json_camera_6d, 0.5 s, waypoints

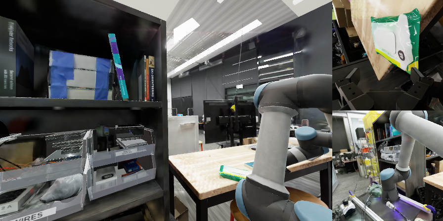R 619 349 726, -81 51 29, 40 85 -34, 85. Camera 459, -1 -100 2
{"arm": {"position": [0.619, 0.349, 0.726], "rotation": [0.422, 0.158, 0.893, 0.404, 0.849, -0.341], "gripper": 0.085}}

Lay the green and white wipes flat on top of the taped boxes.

{"arm": {"position": [0.652, 0.434, 0.712], "rotation": [0.484, 0.008, 0.875, 0.058, 0.997, -0.041], "gripper": 0.085}}
